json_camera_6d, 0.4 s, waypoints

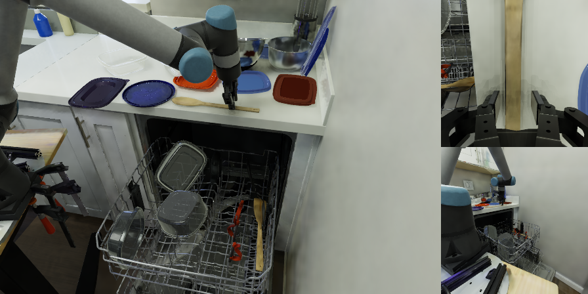R 41 -154 943, 14 63 77, 20 -77 60, 36. Camera 521, -1 -76 -65
{"arm": {"position": [0.041, -0.154, 0.943], "rotation": [-0.970, -0.068, 0.233, 0.199, -0.775, 0.600], "gripper": 0.036}}

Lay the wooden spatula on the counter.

{"arm": {"position": [0.041, -0.195, 0.908], "rotation": [-0.970, -0.067, 0.234, 0.199, -0.775, 0.600], "gripper": 0.036}}
